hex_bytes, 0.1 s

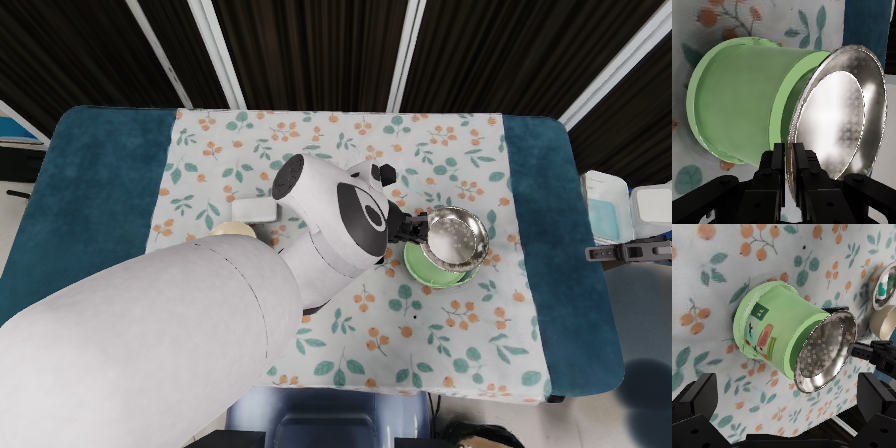R 438 575 175, -70 70 13, -71 -66 -25, 85. L 161 663 233, 68 73 0, 73 -68 1, 6. Camera 828, 1 93 36, 100 -1 0

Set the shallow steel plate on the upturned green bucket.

8008008008008008000007FA7F680B7F88007F9B2D
